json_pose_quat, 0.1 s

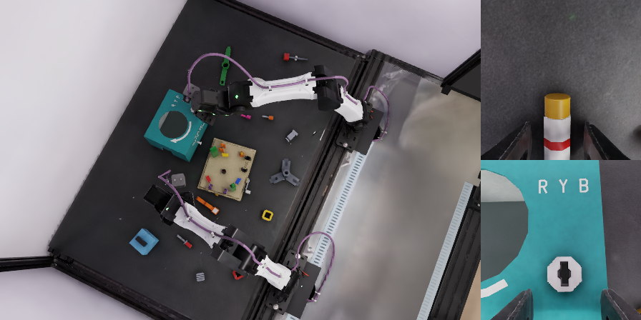R 504 -76 144, 59 1 -81, 1 -100 -1, 39. L 441 217 16, 16 -22 -96, -83 -56 -1, 31. Camera 192 275 1369, 9 -20 -98, -90 -43 0
{"right": {"position": [0.504, -0.076, 0.144], "rotation": [0.004, -0.951, -0.003, -0.310], "gripper": 0.039}, "left": {"position": [0.441, 0.217, 0.016], "rotation": [0.061, 0.874, -0.467, 0.122], "gripper": 0.031}}

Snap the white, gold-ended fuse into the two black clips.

{"right": {"gripper": 0.040}, "left": {"rotation": [0.061, 0.873, -0.467, 0.123], "gripper": 0.000}}
